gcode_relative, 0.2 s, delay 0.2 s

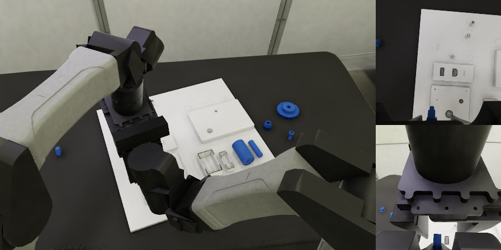R 341 35 123, 95 26 -18, 27 -96 1, 10. L 358 32 146, 37 9 -92, 27 -96 2, 44. Camera -121 -5 711, 66 -10 -75, -16 -99 -1

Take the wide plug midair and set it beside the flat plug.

T1 G91 G1 X0.0 Y0.0 Z0.0 A0.0 B0.0 C0.0 S0.0
T2 G91 G1 X-0.1 Y-0.1 Z1.1 A0.0 B0.1 C0.2 S43.7
